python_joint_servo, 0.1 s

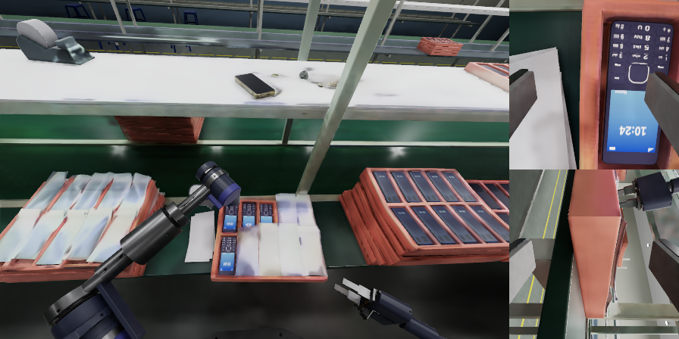R joints 96 -46 -156 -70 -145 55 93, 325 -310 21, 54 84 -1, 1 0 100, 68. L joints 42 101 -60 -57 -6 92 -45, 604 116 94, 26 -1 -96, -4 -100 0, 63. Camera 203 37 754, 67 -8 -74, -6 -100 5
right.servo_j([1.669, -0.798, -2.719, -1.226, -2.532, 0.951, 1.628])
right.gripper.move(0.068)
left.servo_j([0.729, 1.766, -1.045, -0.999, -0.107, 1.602, -0.787])
left.gripper.move(0.063)

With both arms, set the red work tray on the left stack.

right.servo_j([1.683, -0.820, -2.720, -1.218, -2.532, 0.945, 1.625])
right.gripper.move(0.067)
left.servo_j([0.722, 1.766, -1.044, -0.964, -0.113, 1.572, -0.775])
left.gripper.move(0.047)
